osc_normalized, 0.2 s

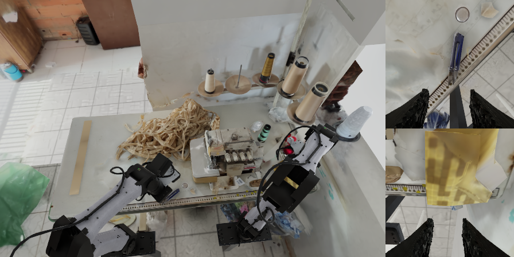R 186 -469 133, -10 -1 -100, 3 -100 0, 33. L 171 80 106, 10 -13 -99, -77 -64 1, 46. Camera -111 -36 990, 54 -3 -84, -10 -99 -2

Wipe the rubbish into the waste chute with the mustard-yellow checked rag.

[-0.013, -0.015, -0.080, 0.002, 0.048, -0.001, 0.29, -0.013, -0.029, -0.077, 0.005, 0.014, -0.041, 0.02]
